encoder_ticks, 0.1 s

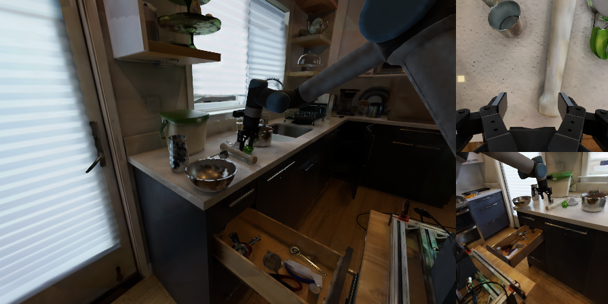R joints -198 -53 83 -131 -89 -14, 751 -90 96, 20 -4 -98, -6 -100 3, 60. Camera 255 604 367, 62 -70 -34, -75 -66 1
-199,1442,2987,562,1040,1887,60

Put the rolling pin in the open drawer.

-206,1539,2820,650,1041,1914,59
